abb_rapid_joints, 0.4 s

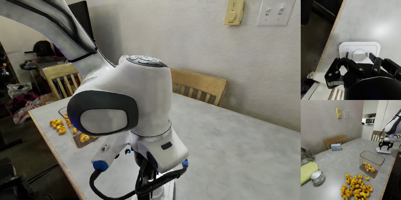R joints -15 25 -12 -132 13 155 20, 453 -249 42, -1 1 -100, 87 50 0, 81. Camera 282 -429 440, 63 62 -46, 68 -73 -4
MoveAbsJ [-15.0,25.1,-12.4,-131.8,13.5,154.7,20.4], vmax, fine, tool0;
g_MoveTo 81.3;

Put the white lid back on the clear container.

MoveAbsJ [-15.3,25.9,-12.1,-131.4,13.6,156.4,19.8], vmax, fine, tool0;
g_MoveTo 41.4;
